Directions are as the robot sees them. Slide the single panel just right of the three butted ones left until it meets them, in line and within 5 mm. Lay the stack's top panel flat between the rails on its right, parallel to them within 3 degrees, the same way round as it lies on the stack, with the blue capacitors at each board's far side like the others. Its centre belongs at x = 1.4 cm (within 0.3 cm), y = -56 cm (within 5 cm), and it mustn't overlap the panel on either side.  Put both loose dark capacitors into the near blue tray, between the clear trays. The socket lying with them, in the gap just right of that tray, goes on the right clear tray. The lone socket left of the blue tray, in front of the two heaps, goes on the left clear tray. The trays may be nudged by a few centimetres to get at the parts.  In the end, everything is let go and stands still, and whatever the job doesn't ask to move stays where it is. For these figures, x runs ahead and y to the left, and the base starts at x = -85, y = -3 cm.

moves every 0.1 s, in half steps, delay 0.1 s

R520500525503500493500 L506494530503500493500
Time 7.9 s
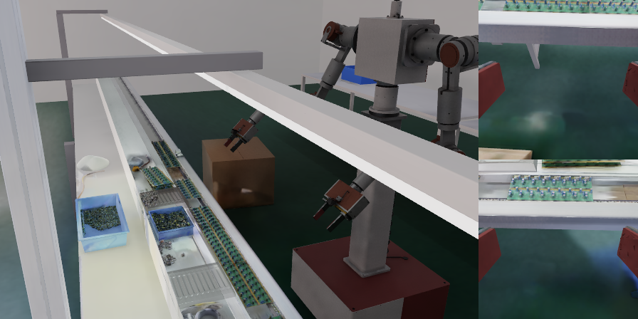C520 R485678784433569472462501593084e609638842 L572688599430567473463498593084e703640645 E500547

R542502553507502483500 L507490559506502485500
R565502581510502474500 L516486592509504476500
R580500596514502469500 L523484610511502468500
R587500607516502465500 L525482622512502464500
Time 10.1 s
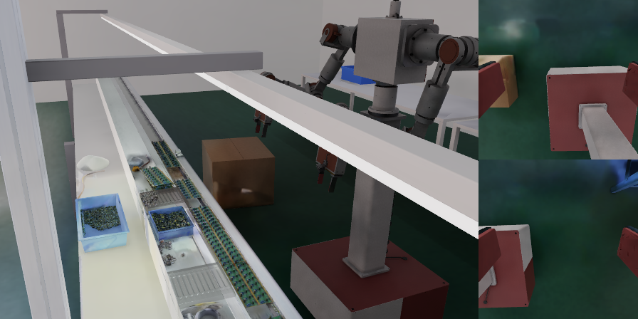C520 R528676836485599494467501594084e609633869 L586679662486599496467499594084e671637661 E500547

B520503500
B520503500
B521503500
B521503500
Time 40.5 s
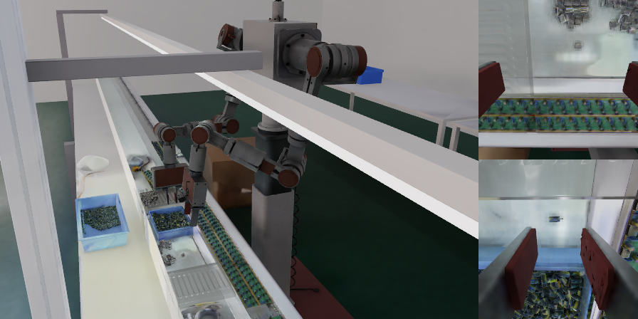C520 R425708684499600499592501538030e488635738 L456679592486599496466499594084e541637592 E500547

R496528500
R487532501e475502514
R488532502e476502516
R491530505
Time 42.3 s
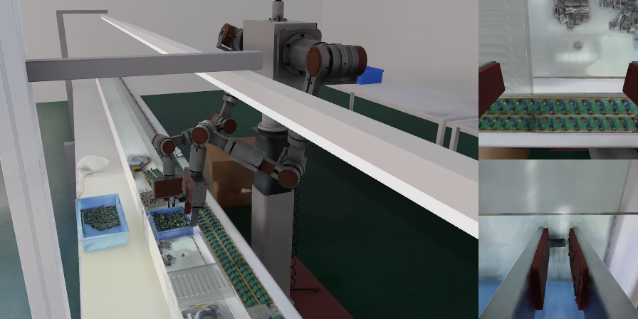C520 R424720685499600499592501538013e485636740 L456679592486599496466499594084e541637592 E500547

R500500500500500500488
R504484501
R507470503
R505452498e494502509
R501438496e489502506
R497446497
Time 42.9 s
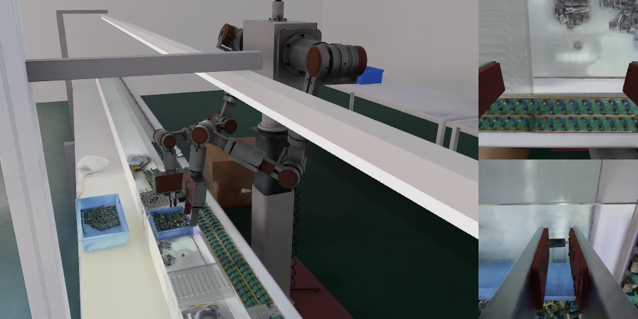C520 R426712685500600499592500538013e485636741 L456679592486599496466499594084e541637592 E500547

R494460498
R496478499
R498494499
hold
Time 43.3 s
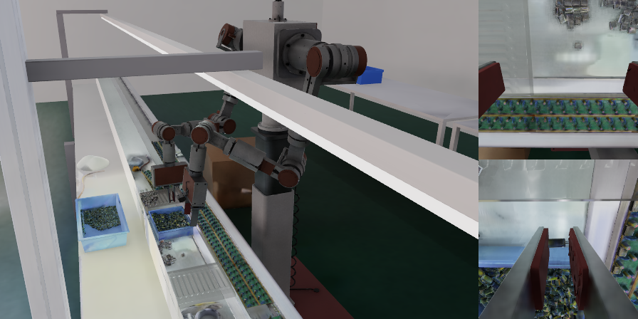C520 R425706685500600499592501538013e484636741 L456679592486599496466499594084e541637592 E500547

hold
R509502471
R518502445
R524500423
R524500417
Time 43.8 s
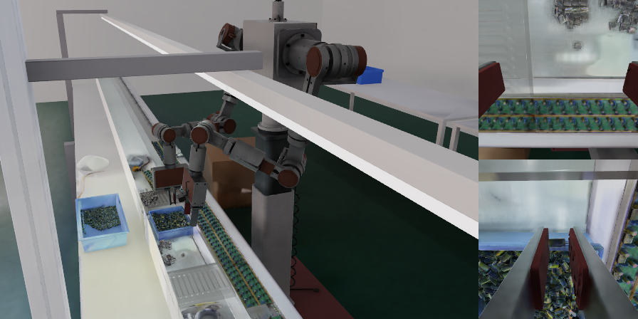C520 R427706678500600500593500538013e484634737 L455679593486599496467499594084e541637592 E500547

R517514440
R509526467e482494491
R504530489e479500509
R498528499
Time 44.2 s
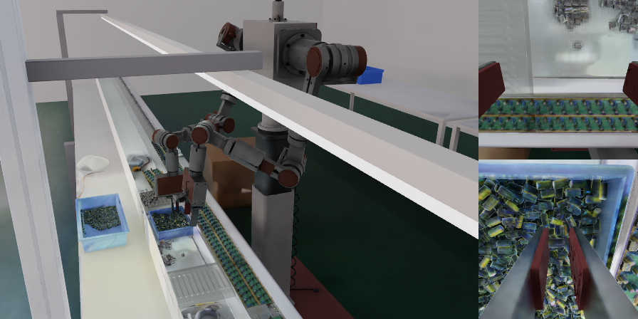C520 R431710666500600499592500538013e483632730 L456679593486599496466499594084e541637592 E500547

R499516502
hold
R500500500500500500514
R500500500500500500511
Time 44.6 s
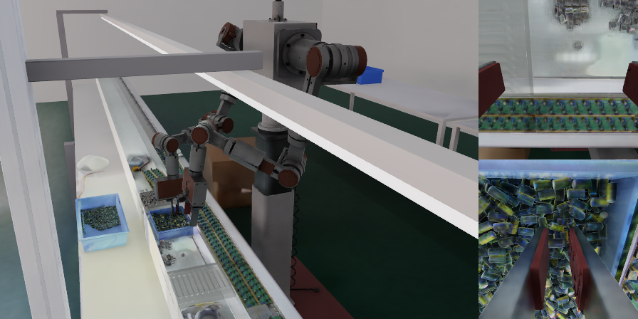C520 R431712667500600499592500539016e481632731 L456679593486599496466499594084e541637592 E500547

hold
hold
hold
hold
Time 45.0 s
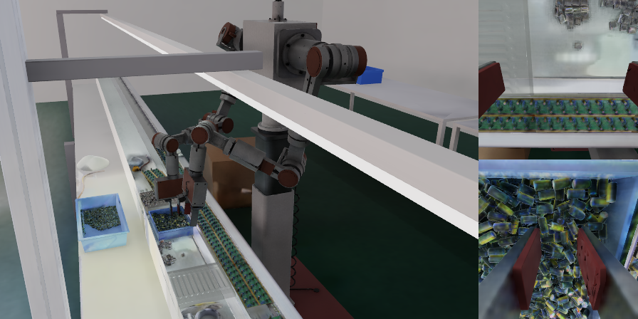C520 R431712667500600499592500539025e481632731 L456679593486599496466499594084e541637592 E500547

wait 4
R500474500
R503450499
R488452504
R472460511
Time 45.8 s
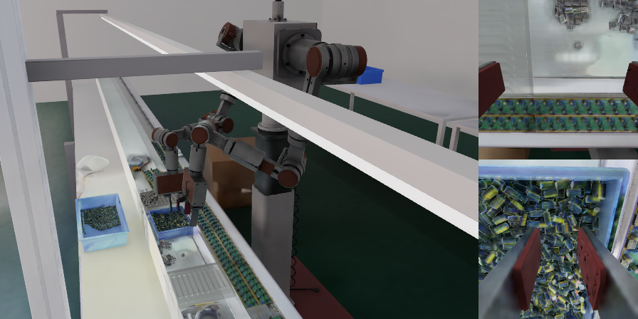C520 R430706667500600499592501538025e480632732 L456679593486599496466499594084e541637592 E500547

R447478520500504500500e451496515
R429496528500506500500e439492519
R411500534500506500500
R408498532500506500500
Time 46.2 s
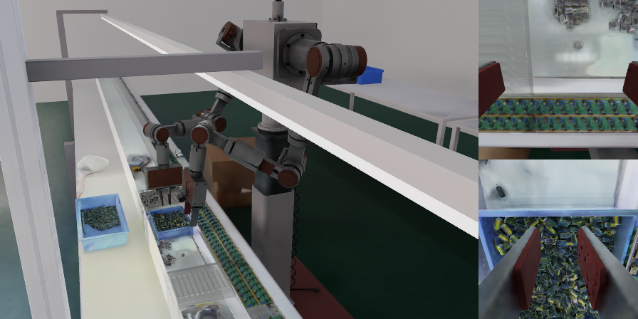C520 R419703671500600499593500536025e472631734 L456679593486599496466499594084e541637592 E500547

R426502525499506502494
R447508516499504502494
R474518501
R490524487
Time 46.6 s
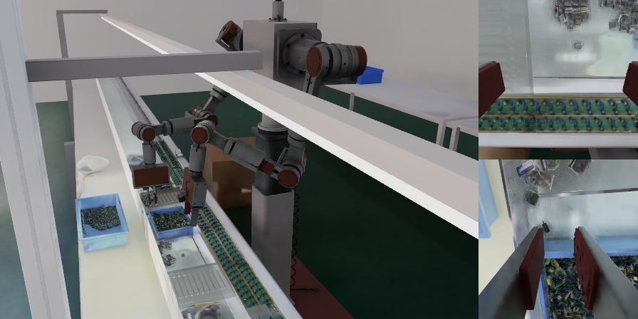C520 R405704676499600499595501532020e463628735 L456679593486599496466499594084e541637592 E500547

R500516489
R500502496
hold
hold
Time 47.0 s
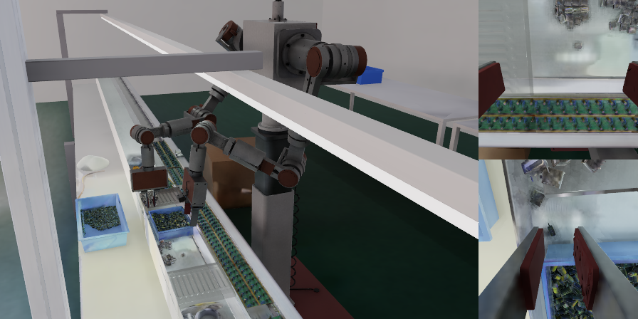C520 R404707675499600499595501532020e462627734 L456679593486599496466499594084e541637592 E500547

R500512500
R497524501
R495530496
R495534491
R495534490
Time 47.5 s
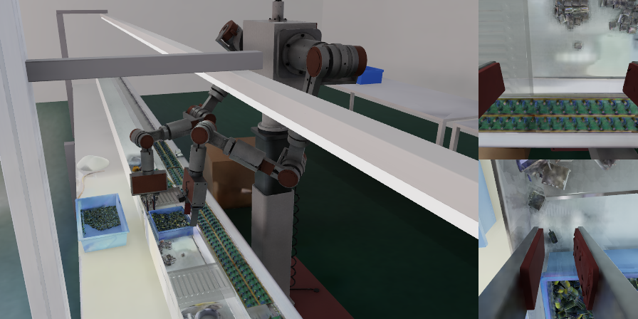C520 R403712675499600499595501532020e461626733 L456679593486599496466499594084e541637592 E500547

R495530490
R497522490
R501518492
R501510496
